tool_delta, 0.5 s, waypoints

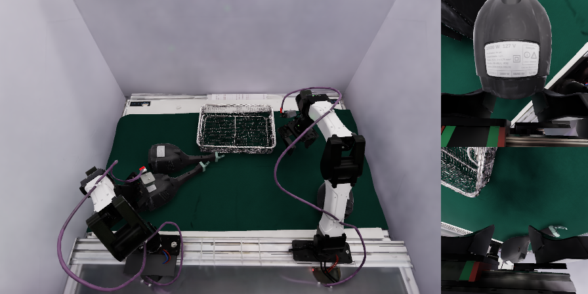R 289 876 546, -14 99 0, 88 12 46, 85. L -347 907 340, 44 85 30, 58 -2 -82, 73. Camera 964, -3 84 54, 100 4 0

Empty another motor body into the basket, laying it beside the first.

R474560492486511533501 L496505500497496500459
